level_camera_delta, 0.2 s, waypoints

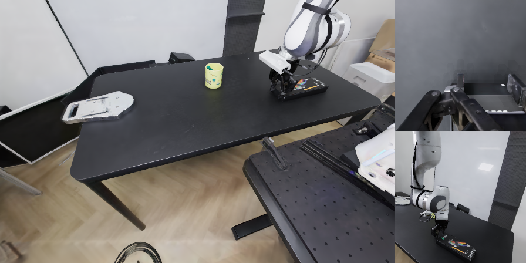R 357 430 636, 1 100 1, -30 -1 95, 58. Camera 457, -1 73 68, 100 2 0

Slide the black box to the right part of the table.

R541505510499500501501
